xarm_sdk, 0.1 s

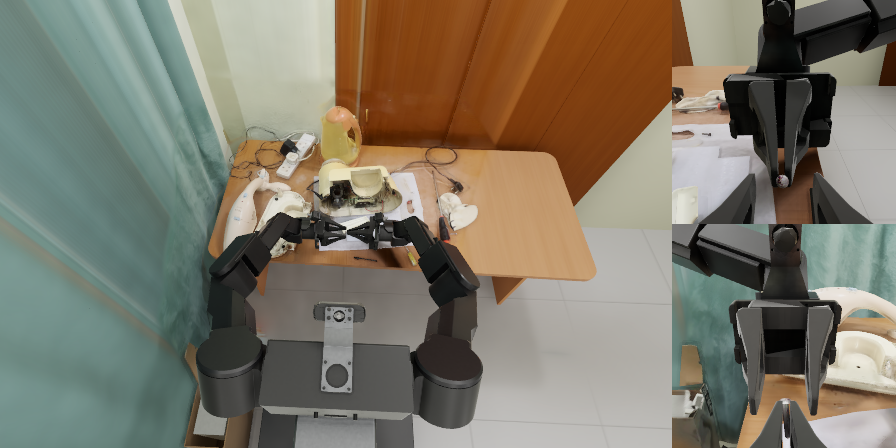R 518 -22 128, -1 100 -1, 100 1 0, 4. L 516 4 127, -1 -100 -1, -100 1 0, 31. Camera -139 -5 1194, 54 3 -84, 4 -100 0
right.set_servo_cartesian([518.1, -21.9, 127.7, -155.4, -89.4, 66.0])
right.set_gripper_position(32)
left.set_servo_cartesian([516.5, 3.9, 127.4, -164.9, -89.3, -105.4])
left.set_gripper_position(263)

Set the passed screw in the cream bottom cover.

right.set_servo_cartesian([518.2, -22.0, 127.7, -158.5, -89.3, 69.1])
right.set_gripper_position(0)
left.set_servo_cartesian([517.2, 4.4, 128.1, -165.1, -89.4, -105.1])
left.set_gripper_position(227)
